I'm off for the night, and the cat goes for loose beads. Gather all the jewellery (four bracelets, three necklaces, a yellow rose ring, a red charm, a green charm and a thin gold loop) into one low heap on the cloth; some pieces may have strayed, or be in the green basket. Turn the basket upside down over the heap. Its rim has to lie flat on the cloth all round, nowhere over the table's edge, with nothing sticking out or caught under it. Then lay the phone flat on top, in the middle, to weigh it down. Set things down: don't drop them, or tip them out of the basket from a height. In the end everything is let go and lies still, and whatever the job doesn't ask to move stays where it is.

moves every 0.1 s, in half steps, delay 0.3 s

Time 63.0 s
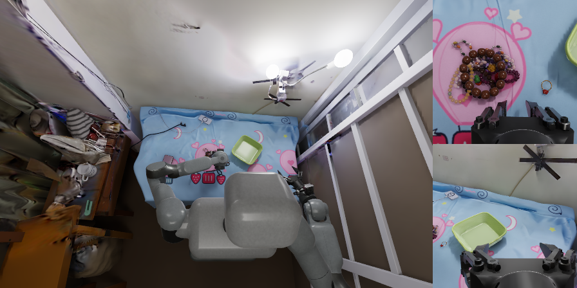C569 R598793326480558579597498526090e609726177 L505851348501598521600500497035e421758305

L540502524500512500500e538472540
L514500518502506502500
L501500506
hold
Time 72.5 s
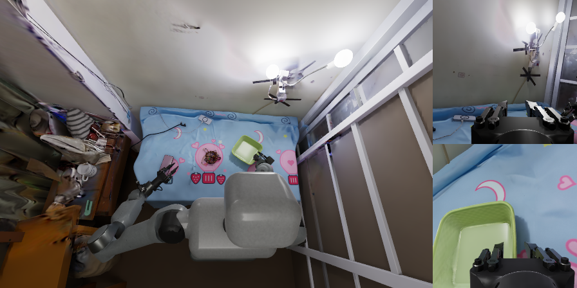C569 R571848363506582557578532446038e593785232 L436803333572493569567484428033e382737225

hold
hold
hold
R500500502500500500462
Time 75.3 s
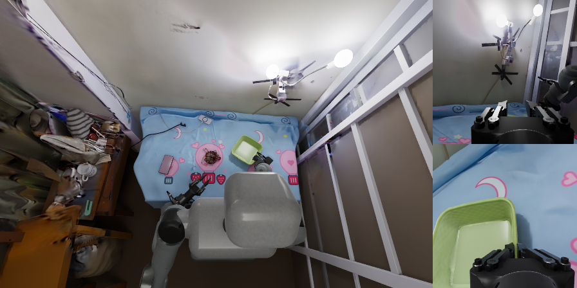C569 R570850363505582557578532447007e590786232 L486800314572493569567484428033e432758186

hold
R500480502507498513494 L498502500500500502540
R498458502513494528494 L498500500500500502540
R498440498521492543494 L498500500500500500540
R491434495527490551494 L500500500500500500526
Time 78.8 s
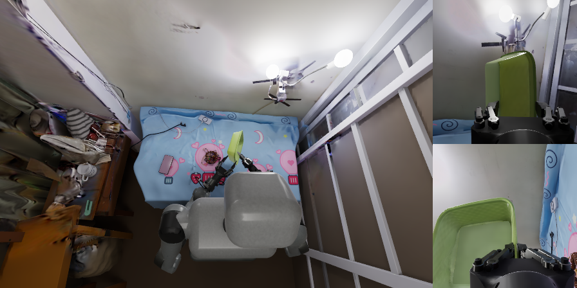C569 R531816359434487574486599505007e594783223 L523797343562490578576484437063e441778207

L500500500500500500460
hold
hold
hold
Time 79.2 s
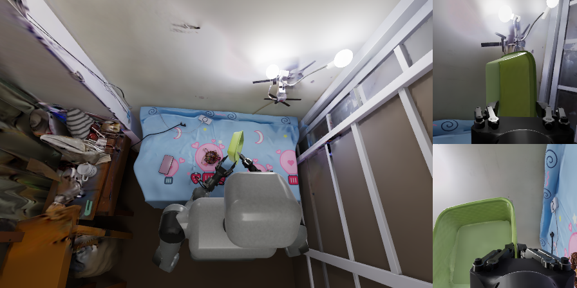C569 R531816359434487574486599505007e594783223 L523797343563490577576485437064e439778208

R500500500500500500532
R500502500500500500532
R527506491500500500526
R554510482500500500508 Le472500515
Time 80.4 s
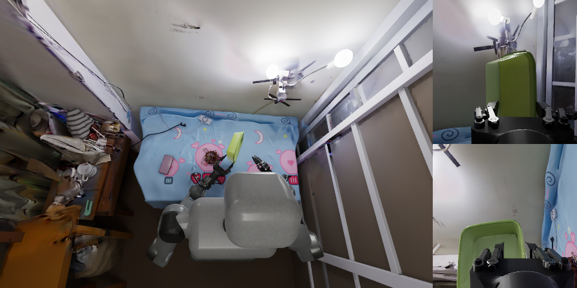C569 R560814351434485574484599506037e609774219 L520798343570487570571500429064e429778215

R529494491e538470506 L419530537551530546490
R514498498e533476512 L417528539551530546490
R500506496 L419526537549526552490
L450516519531522528490e338292724
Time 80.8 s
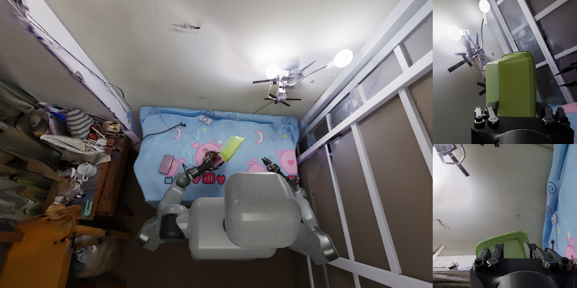C569 R572810348434486574485599505037e619765218 L507803348588491547546547424064e413775233

L447526506535528528490e401278739
L406544512549534544490e440272735
Re511492507 L347554533566538562490e451290684
Re513490508 L308560545578542575490e461314633
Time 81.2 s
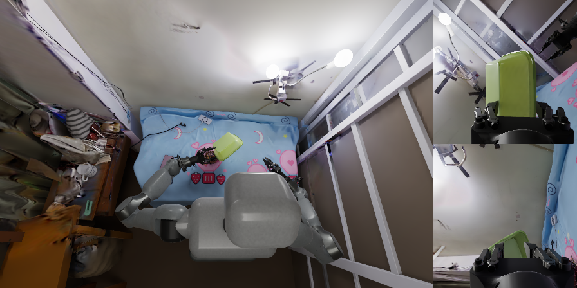C569 R573810347434487574485599505037e623763220 L501805353594501533522573435064e392757260

L299556554584544578490e470348585
L331552554571536564490e487404549
L393552540551526546490
L448574516522512521490
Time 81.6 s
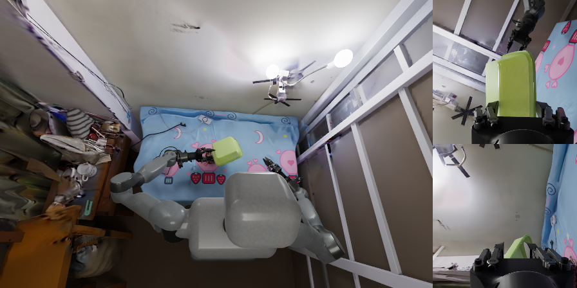C569 R573810347434487574486599505037e624762220 L491813355597521513485592463064e387738285

L471582511
L476584497
L474566497
L480528502e513506513
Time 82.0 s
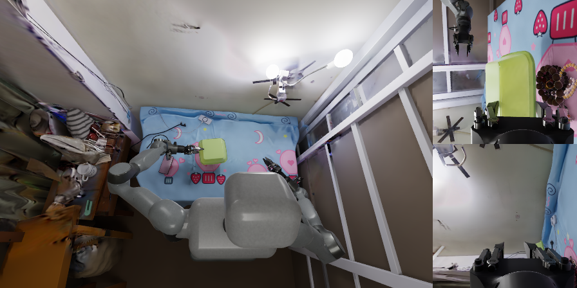C569 R573810347434487574486599505037e624762220 L474826362590543507457590497064e388729293

L484508500e503494508
L483494504
L485492504
L488492503
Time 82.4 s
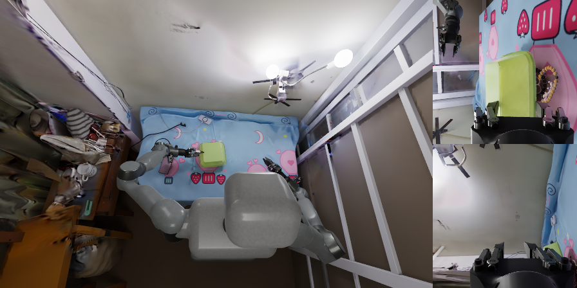C569 R573810347434487574486599505037e625762221 L473837361590544507456590496064e394736297

L488494501
L488496501
L492496501
L496498502
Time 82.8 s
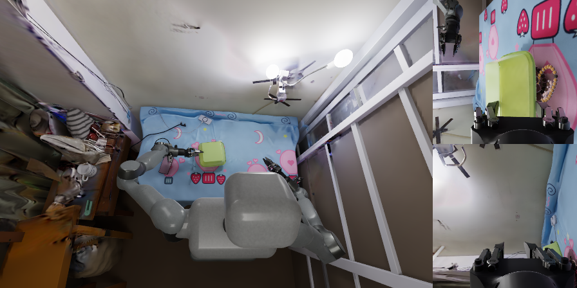C569 R573810347434487574486599505037e625762221 L473837361590544507457590496064e394735298

hold
hold
hold
hold
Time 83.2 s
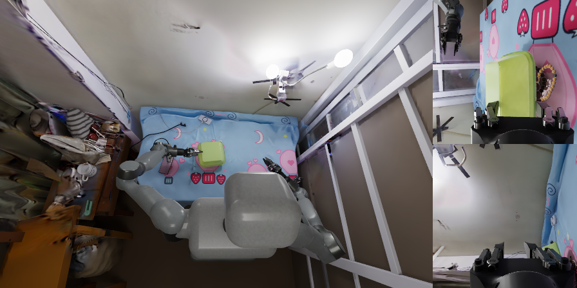C569 R573810347434487574486599505037e625762221 L472837362590543508457590496064e394735298

L498520496498504502490
L495542491494506503490
L499552490494506503490
L498548496
L498536498
L498528498
L500514498e515502514
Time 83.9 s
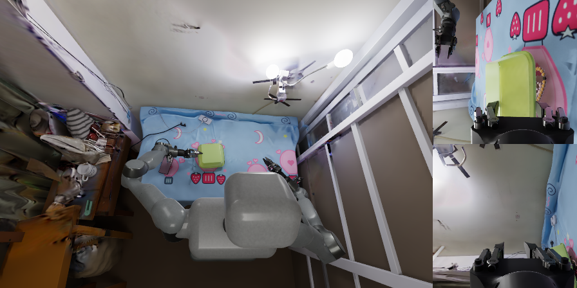C569 R573810347434487574486599505037e625762221 L471843361590544504456590495064e398739300

L502506498e509496513
hold
hold
hold
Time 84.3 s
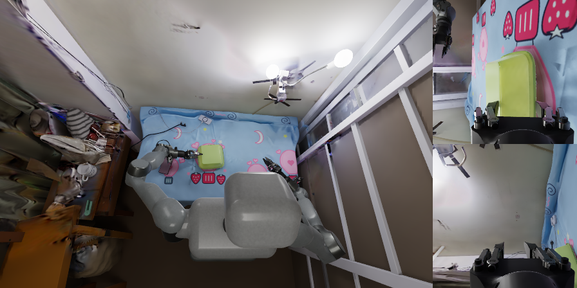C569 R573810347434487574486599505037e625762221 L470848360589545504456589494064e401742302

hold
hold
hold
hold
hold
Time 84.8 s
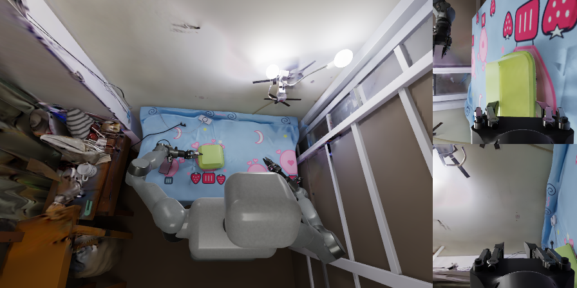C569 R573810347434487574486599505037e625762221 L471848360589545504455589495064e401741303

hold
L500498500500500500514
L500496500500500500513
L500496500500500500511
L498496500
L488498501
L482500500e503490510
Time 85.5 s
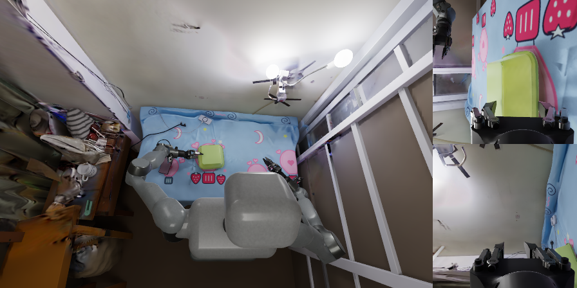C569 R573810347434487574486599505037e625762221 L471847360589545504456589495073e402741303

L472502499e503490510
L468502496
L458488499498494500500
L450474500494488501500
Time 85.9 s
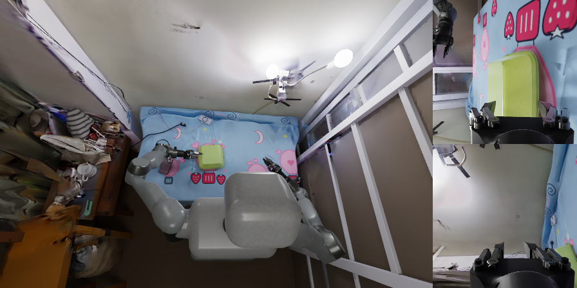C569 R573810347434487574486599505037e625762221 L469847360590544504456590494075e401740303

L452454499478462502500
L470438501464442498500
L483434486456436495500e417420416
L496440485456434495500e434426420
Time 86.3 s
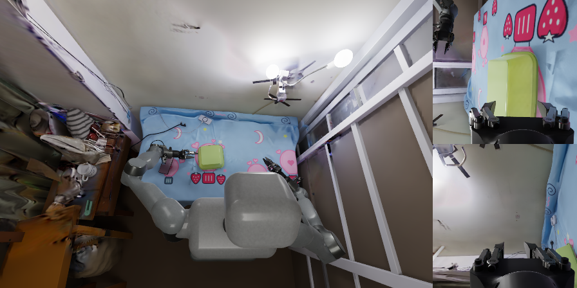C569 R573810347434487574486599505037e625762221 L460844361588546510455588486075e396735300

L484454480456434495500
L471466475456434495500
L454480475456432497500
L447486474456432497500
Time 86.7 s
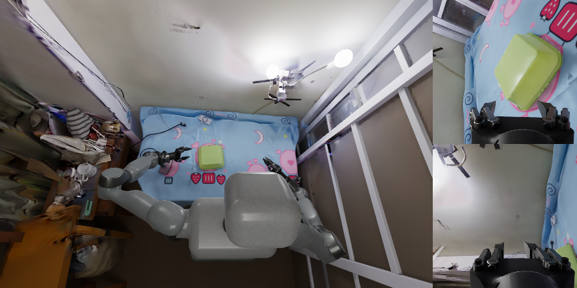C569 R573810347434487574486599505037e625762221 L453834362576553537474577442075e381721284

L443494474456434497500
L444496480458432499500
L442498479458432499500e491492457
L444498478458434497500e493498469
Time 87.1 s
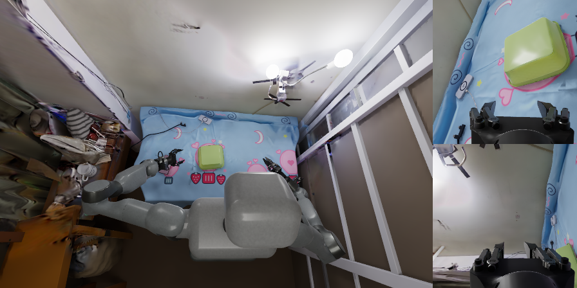C569 R573810347434487574486599505037e625762221 L440832358553568551513553416075e375713269

L438500479458432499500
L438502479458432499500
L437500485460432500500
L437504489458432501500
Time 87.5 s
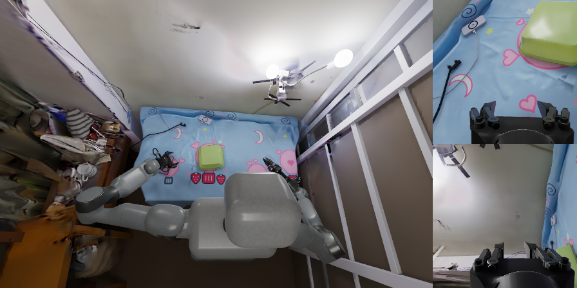C569 R573810347434487574486599505037e625762221 L427833353528584547556525421075e373711262

L444512494458432501500
L450520496460432502500
L446550494475462505500
L442574498493488507500e527490569
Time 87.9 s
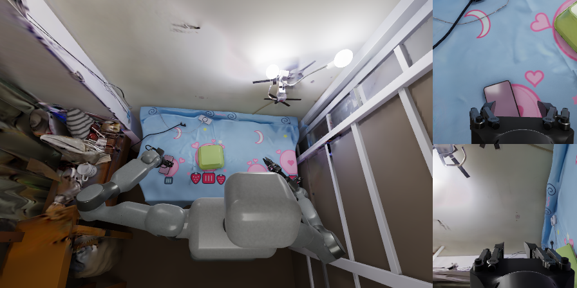C569 R573810347434487574486599505037e625762221 L415835348510596526589503455075e374711267

L467578486e522506553
L485562490
L496532500
L496512496
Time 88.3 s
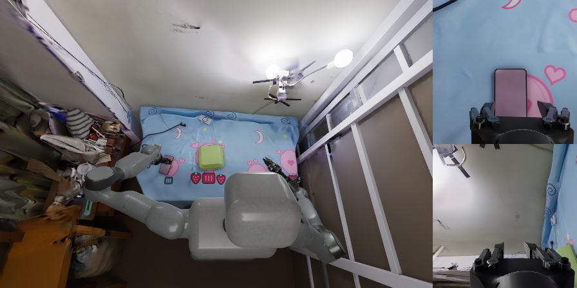C569 R573810347434487574486599505037e625762221 L407846347504599514597499477075e379707283

hold
hold
hold
L494520501500500500514
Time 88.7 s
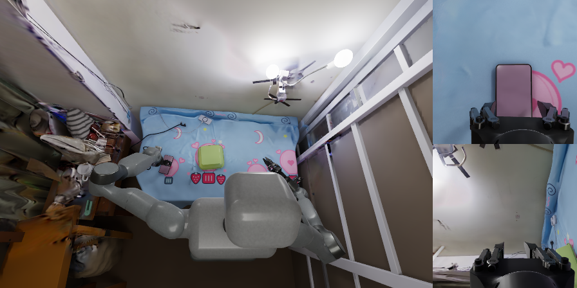C569 R573810347434487574486599505037e625762221 L406851347503599514597500476075e381708288

L490538503500502500514
L492538501500502502510
L494528499
L498516500e512500519
L498506500e508494515
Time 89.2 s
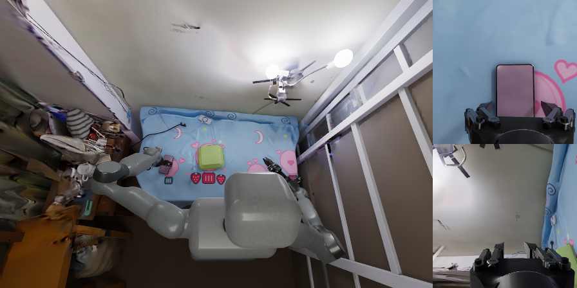C569 R573810347434487574486599505037e625762221 L406856348504599514597500476087e382710290

hold
hold
hold
hold
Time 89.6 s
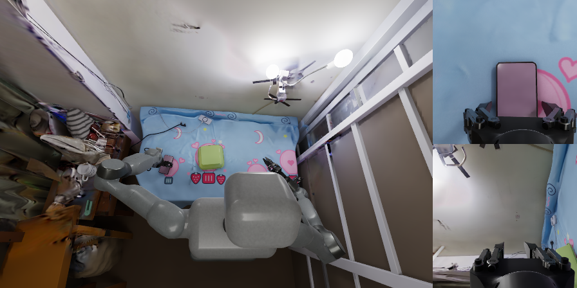C569 R573810347434487574486599505037e625762221 L405859347503599514597500476088e384711293

L500500502500500498460
L500500500500500500460
L498500500500500500460
L500500498498500500460
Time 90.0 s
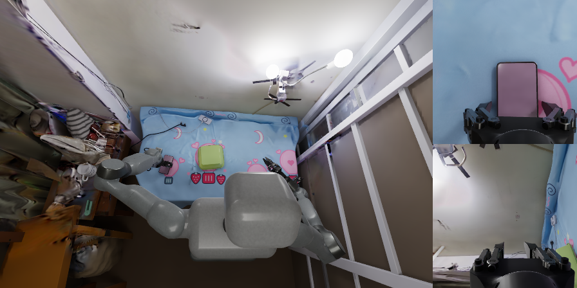C569 R573810347434487574486599505037e625762221 L405859347503599514597500476084e384710293

L500500500498500500460e505496509
L500500500500500500460
hold
hold
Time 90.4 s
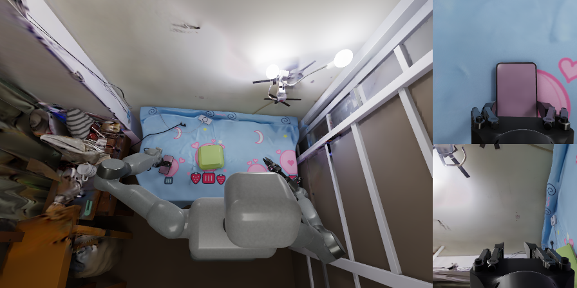C569 R573810347434487574486599505037e625762221 L405859347504599513597500476072e384710293

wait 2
L500470500
L500440500
L509402507
L521380508
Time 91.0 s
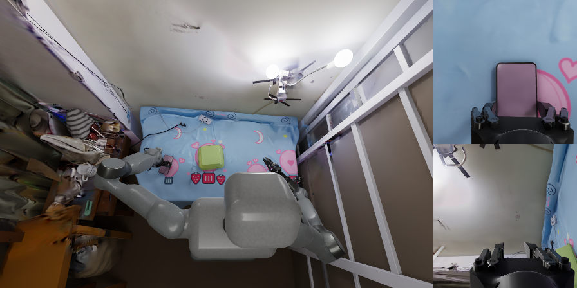C569 R573810347434487574486599505037e625762221 L405858347503599513597500476072e384709293

L570402518
L612436526e518466536
L644470526e544474579
L638488529
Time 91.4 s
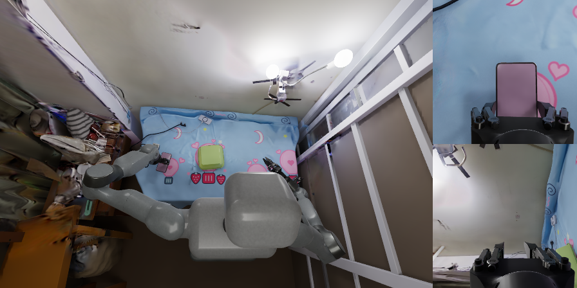C569 R573810347434487574486599505037e625762221 L407840348502599513597501477072e380701286

L638500523
L640502524
L642500528
L640500526e585506586
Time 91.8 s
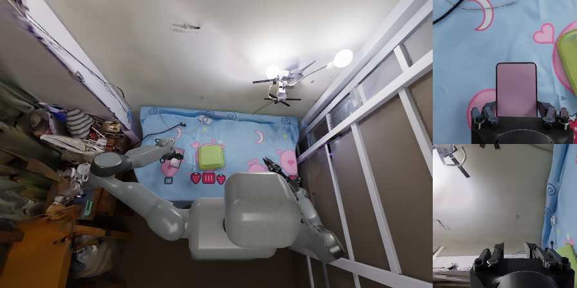C569 R573810347434487574486599505037e625762221 L432834353503599514597500477072e387698298

L638500527e590510580
L633498531
L622510528
L610520526
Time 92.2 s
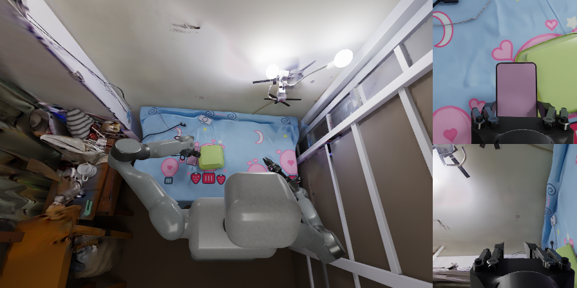C569 R573810347434487574486599505037e625762221 L461834358503599513597500476072e402700314

L568538518
L539546512
L509542507
L504532502
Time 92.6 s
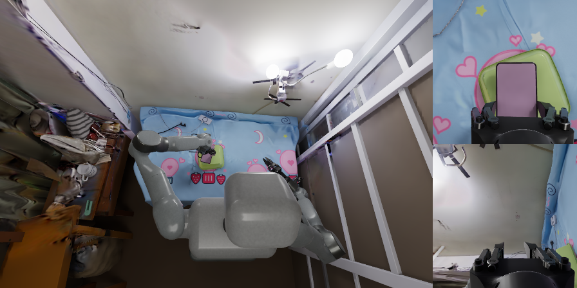C569 R573810347434487574486599505037e625762221 L484837362504599513597500476072e418705326

L500516504
L500506502
hold
hold
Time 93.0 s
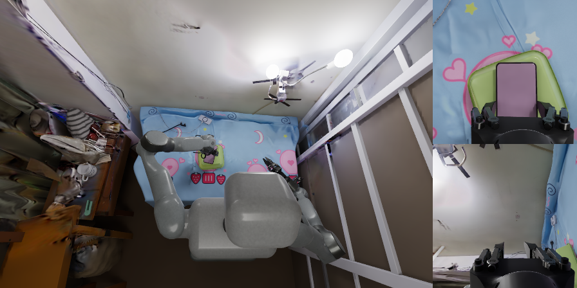C569 R573810347434487574486599505037e625762221 L486844363504599513597500476072e423710328

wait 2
L502500500500498500518
L502500500500498500518
L500498500500500500516
L500498498500500500506
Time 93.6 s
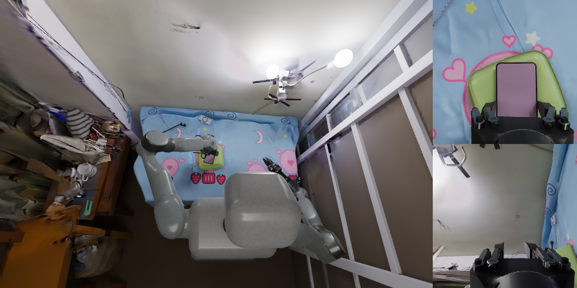C569 R573810347434487574486599505037e625762221 L487844363504599514597500476072e423710328

L496466496
L495434493e479452494
L467414472
L438414443
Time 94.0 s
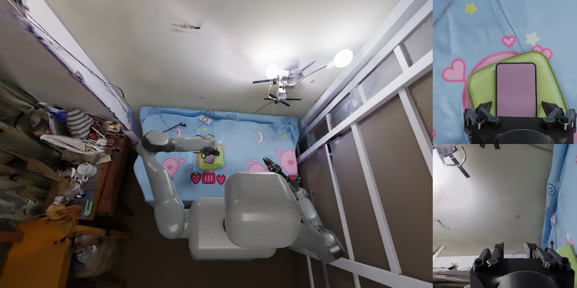C569 R573810347434487574486599505037e625762221 L487844363503599514597500476088e422709328

L420434425
L432446428
L446462440
L459472453
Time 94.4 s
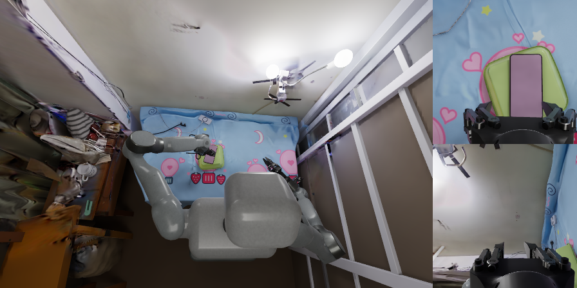C569 R573810347434487574486599505037e625762221 L478828357503599514597500477088e412698322

L479484474
L491494489
hold
hold
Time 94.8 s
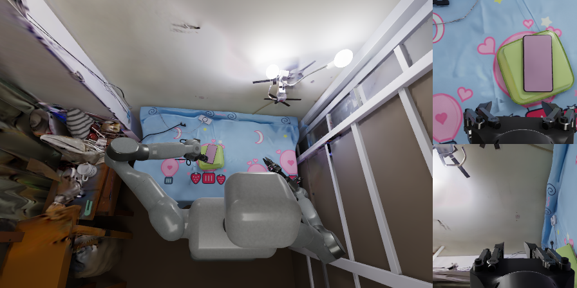C569 R573810347434487574486599505037e625762221 L468821347504599514597500477088e400692312

hold
hold
hold
hold
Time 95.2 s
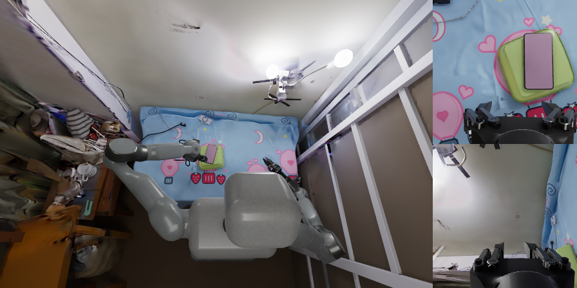C569 R573810347434487574486599505037e625762221 L467821346504599514597500476088e399692311

hold
hold
hold
hold
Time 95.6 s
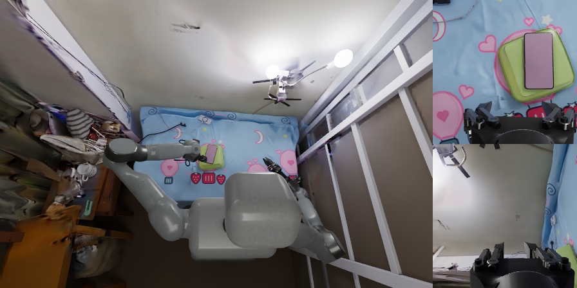C569 R573810347434487574486599505037e625762221 L467821346504599514597500476088e399692311

hold
hold
hold
hold
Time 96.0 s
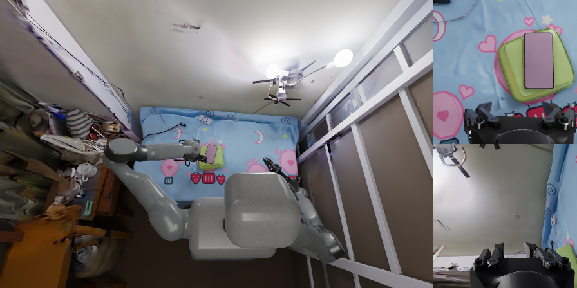C569 R573810347434487574486599505037e625762221 L467821346504599514597500476088e399692311

done
